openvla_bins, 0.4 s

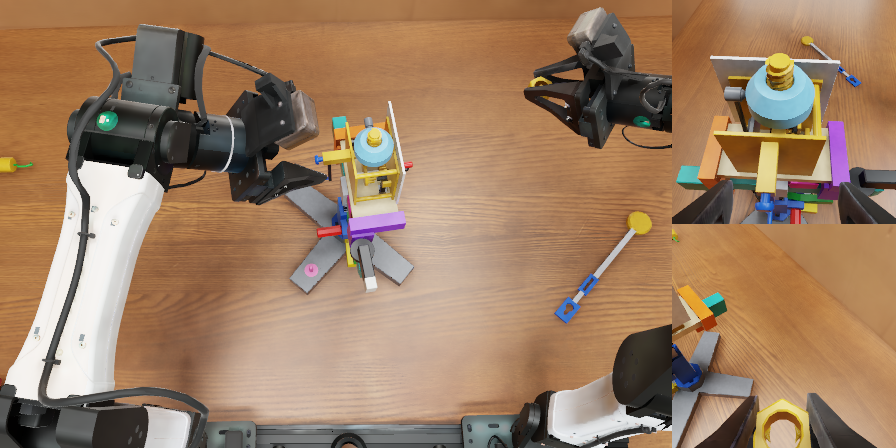R 244 -166 685, -73 -27 62, 53 -81 27, 25. L -29 -77 649, 82 4 57, 18 93 -33, 54. Camera 913, 0 -34 -94

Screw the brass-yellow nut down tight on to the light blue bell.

97 133 110 127 123 115 0 128 128 128 128 128 128 140
